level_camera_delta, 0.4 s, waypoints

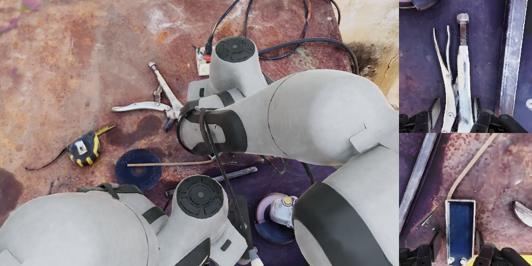R 63 952 478, 0 100 0, -66 0 75, 54. L 0 950 214, 0 100 0, 8 0 -100, 52. Camera 968, 0 89 46, 100 0 0

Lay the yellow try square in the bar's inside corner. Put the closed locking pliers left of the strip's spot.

R500500500500501500446 L500500500500499500448
